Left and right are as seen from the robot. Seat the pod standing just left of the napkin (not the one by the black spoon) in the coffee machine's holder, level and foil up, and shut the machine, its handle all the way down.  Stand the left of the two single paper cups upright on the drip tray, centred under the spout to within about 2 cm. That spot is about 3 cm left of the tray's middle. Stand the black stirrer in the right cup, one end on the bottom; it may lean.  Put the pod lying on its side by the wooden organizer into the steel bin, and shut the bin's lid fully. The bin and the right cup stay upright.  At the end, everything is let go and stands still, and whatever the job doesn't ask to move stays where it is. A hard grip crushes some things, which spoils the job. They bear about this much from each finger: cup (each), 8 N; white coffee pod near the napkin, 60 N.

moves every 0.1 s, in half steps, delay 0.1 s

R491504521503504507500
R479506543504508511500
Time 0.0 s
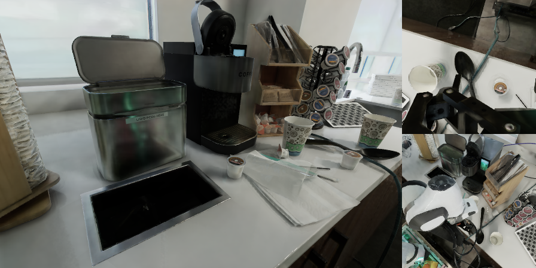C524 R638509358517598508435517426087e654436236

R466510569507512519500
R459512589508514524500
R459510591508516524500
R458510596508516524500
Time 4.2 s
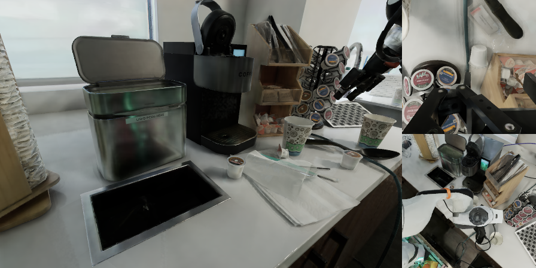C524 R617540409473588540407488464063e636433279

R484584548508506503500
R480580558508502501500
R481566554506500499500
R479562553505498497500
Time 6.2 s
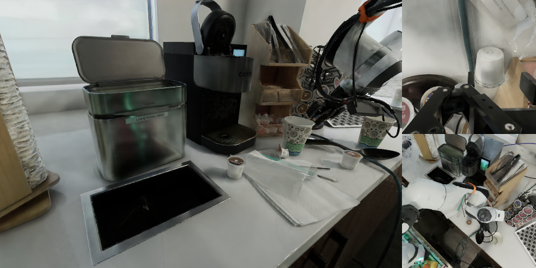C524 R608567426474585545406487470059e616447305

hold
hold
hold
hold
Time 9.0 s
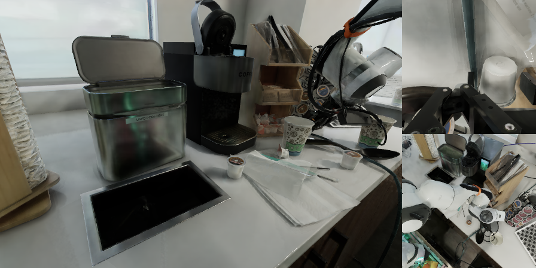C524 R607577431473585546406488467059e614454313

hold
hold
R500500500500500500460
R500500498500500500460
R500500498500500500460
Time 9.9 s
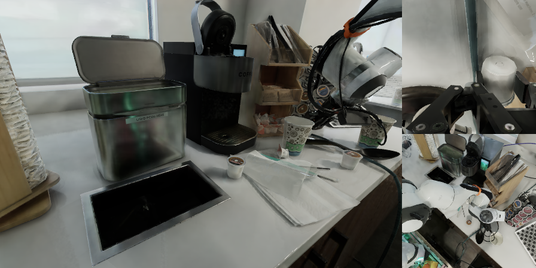C524 R607577431473585546406488468041e614454313

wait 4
R507478485
R514454474
R521424459
R526400443498496498490
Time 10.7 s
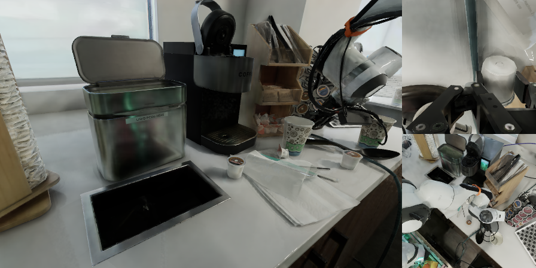C524 R607575431473585546406488468041e615452311

R520376430491490492490
R507362420484484487490
R488358415476476484490
R476362413471472481490
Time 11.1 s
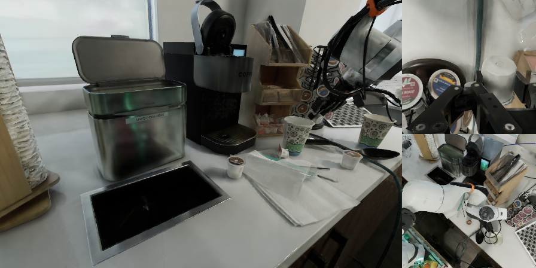C524 R611559427477587543408495461041e619444302

R461370406469472479490
R453378401469474477490
R447402406477482482490
R445424416482490487490
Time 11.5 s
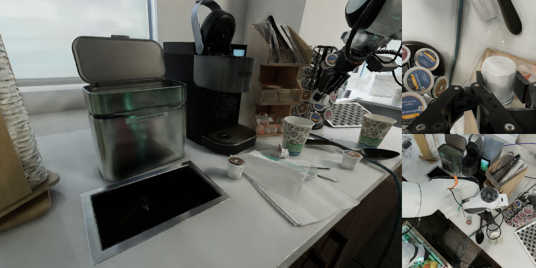C524 R603539416480594529416499446041e626436289

R448444423486494490490
R468468438487498490490
R464476437489502492490
R458480434491504494490
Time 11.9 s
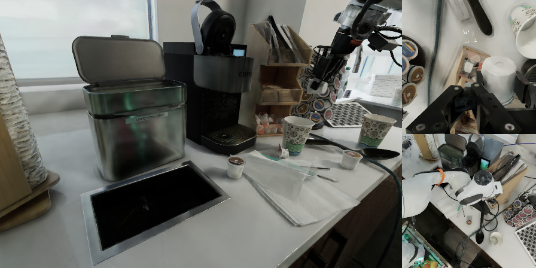C524 R593530408482595524420500440041e631433282

R447478426493504495490
R460482435492504497490
R458482432494504497490
R459482430494504497490
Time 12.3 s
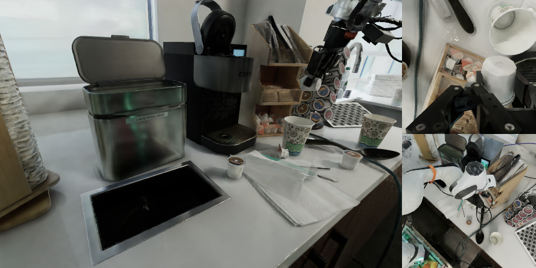C524 R584526402483596523421500439041e632432278

R451480425495504495490
R464484435493504495490
R462484435493504495490
R462484435495504495490
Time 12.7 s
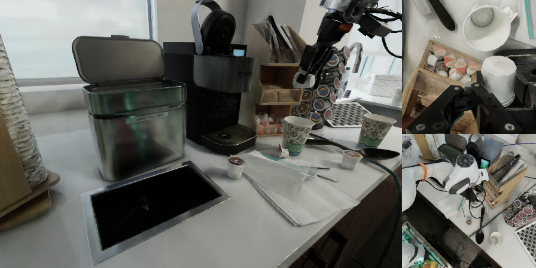C524 R574523394482596523422500438041e634432275

R455482430495504495490
R466486438495506495490
R464484437495506495490
R464484437495506495490
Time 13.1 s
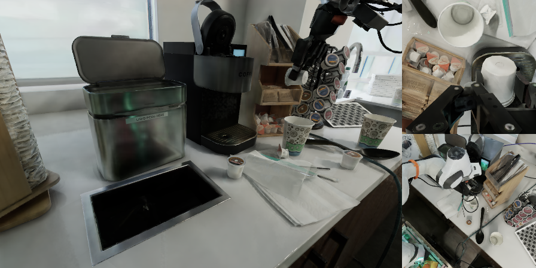C524 R564520387481596522423499437041e635431272

R456482432495506493490
R469486442495506493490
R464486446497506493490
R462486449497506493490
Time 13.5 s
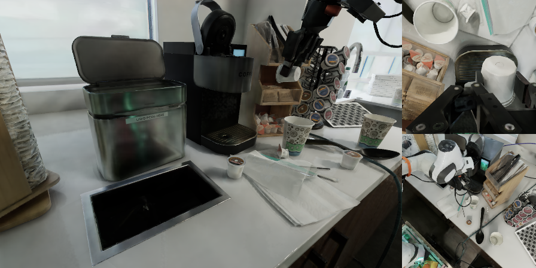C524 R555517379481596521423499436041e635431271

R452484448497506493490
R465486456495506493490
R457486463497506491490
R452486470497506491490
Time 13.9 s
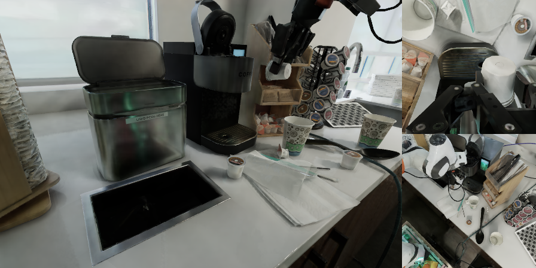C524 R545515372480596521424498435041e634431270

R440488472497506491490
R452494482497506491490
R445500491497506491490
R438504498498508489490
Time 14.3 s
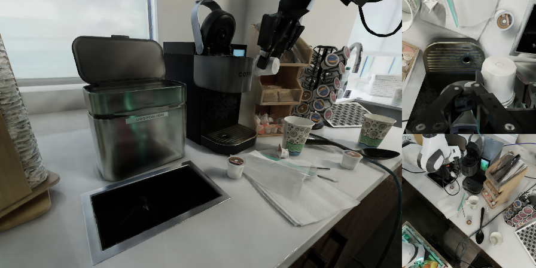C524 R535512367479595521426498433041e632431270

R425504498497508491490
R439504500497508491490
R436506506497508491490
R431508511495508491490
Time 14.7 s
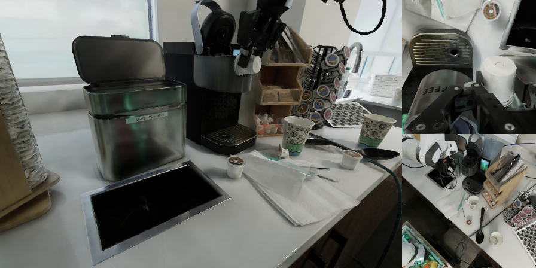C524 R524512365479595521426498433041e625432273

R422508516495508491490
R435508514495508491490
R429512515495508493490
R424512516495508493490
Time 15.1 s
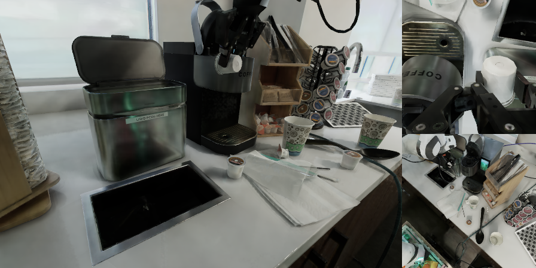C524 R513512366479596521427499432041e617434277

R416512519495508493490
R433510515497508493490
R426512516497508493490
R422512518497508493490
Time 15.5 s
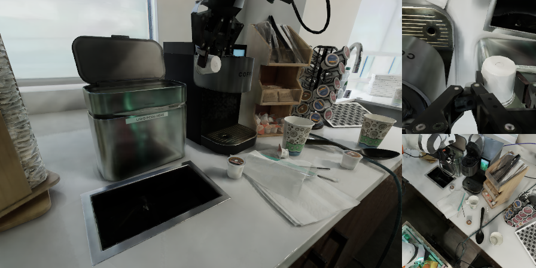C524 R501513368479595521427499431041e609438281

R414510518495508493490
R430510517495508493490
R426512518497508493490
R428512519497508493490
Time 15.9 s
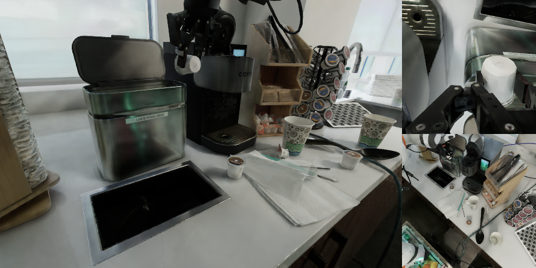C524 R490513369479596521428499431041e600443285

R429512515497508495490
R435510514497508495490
R449510512497510493490
R460510512497510493490
